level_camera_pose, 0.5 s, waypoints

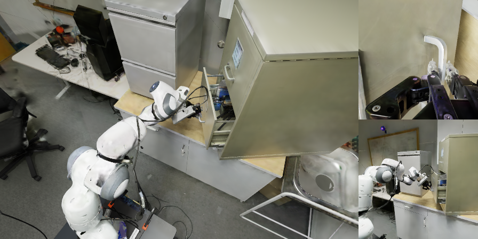R 115 883 641, 68 73 5, -73 68 -6, 12. Camera 1104, 0 82 57, 100 0 0
R529721410568573505427568494012

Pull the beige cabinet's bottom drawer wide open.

R506721408563578504422563495000
